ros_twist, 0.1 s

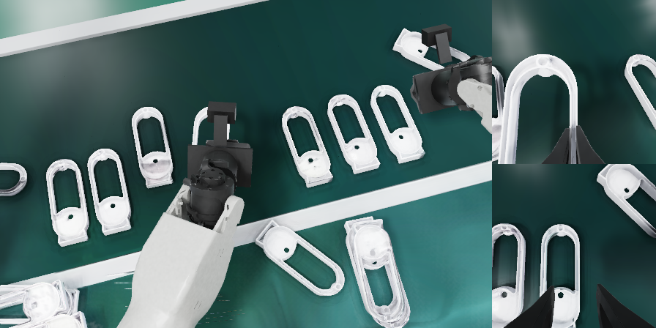R 639 -460 119, 52 0 -85, 1 -100 1, 36. L 617 -82 119, 70 -24 -67, -32 -95 1, 6. Camera 166 -3 1008, 42 -11 -90, -25 -97 0

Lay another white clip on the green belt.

right_twist: {linear: {x: 0.000, y: 0.000, z: 0.000}, angular: {x: 0.00, y: 0.00, z: 0.00}}
right_gripper: {position: 0.036}
left_twist: {linear: {x: 0.036, y: 0.012, z: -0.118}, angular: {x: 0.08, y: 0.52, z: 0.72}}
left_gripper: {position: 0.000}
